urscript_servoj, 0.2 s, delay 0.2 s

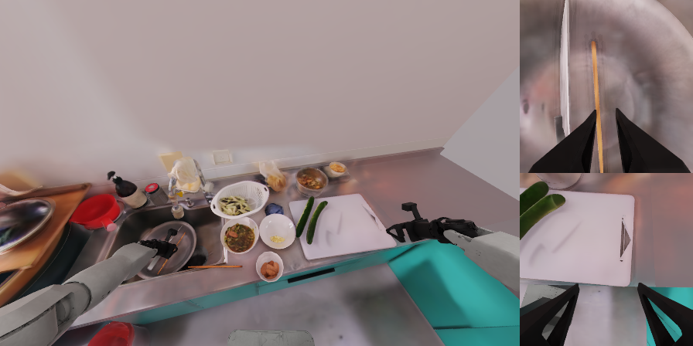R joints 29 -74 -5 101 -67 -39 4, 484 -529 351, 49 12 -86, 23 -97 0, 89. L joints 28 55 -70 -50 58 17 20, 502 561 52, 35 -12 -93, -33 -95 0, 29. Torso joints -205. Base. Camera 153 61 998, 72 1 -69, 1 -100 0
servoj([0.5008, -1.2909, -0.0878, 1.7698, -1.1674, -0.6880, 0.0618]) # right
rq_move(3) # right
servoj([0.4803, 0.9549, -1.2287, -0.8696, 1.0137, 0.2884, 0.3418]) # left
rq_move(174) # left
set_torso([-0.205])
set_base([0.000, 0.000, 0.0000])

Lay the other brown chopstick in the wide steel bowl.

servoj([0.4550, 1.1119, -1.2423, -1.1012, 0.9715, 0.2619, 0.3274]) # left
rq_move(171) # left
set_base([0.000, 0.000, -0.0012])
